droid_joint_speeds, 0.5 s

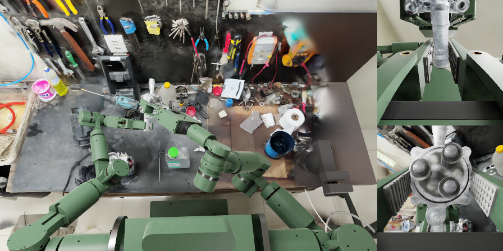R joints 164 -125 43 88 16 -99 -93, 455 116 517, 63 58 -52, 14 -74 -66, 61. L joints -132 -114 47 -54 -94 129 3, 386 134 490, -35 -65 67, -13 74 66, 18. Camera 69 -7 1296, 36 0 -93, -2 -100 -1

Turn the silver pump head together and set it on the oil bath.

[-0.43, 0.20, -0.03, 0.37, -0.11, 0.31, 0.01, 0.42, 0.07, -0.09, 0.00, -0.58, 0.13, 0.01, -0.40, 1.00]
